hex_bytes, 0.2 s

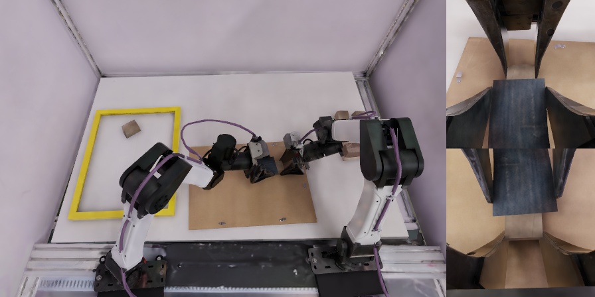R 181 833 416, -88 46 -11, -12 1 99, 38. L 133 803 412, 97 21 15, 15 3 -99, 65. Camera 856, -2 86 51, 100 3 0

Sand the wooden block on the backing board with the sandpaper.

800800800800800800FFF7FE7E681C7C4838847BA2
